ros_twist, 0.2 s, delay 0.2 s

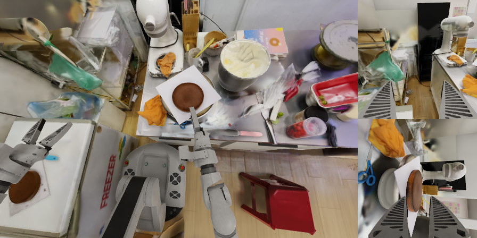R 420 -314 159, 94 25 -24, 23 6 97, 58. L 327 277 238, 92 -4 -39, -6 -100 -3, 119. Camera 221 -314 731, 28 11 -95, 7 -99 -9

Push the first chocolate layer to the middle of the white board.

right_twist: {linear: {x: 0.070, y: 0.015, z: 0.001}, angular: {x: -0.04, y: -0.02, z: 0.00}}
right_gripper: {position: 0.060}
left_twist: {linear: {x: -0.188, y: 0.207, z: -0.039}, angular: {x: 0.33, y: 0.44, z: -0.56}}
left_gripper: {position: 0.105}
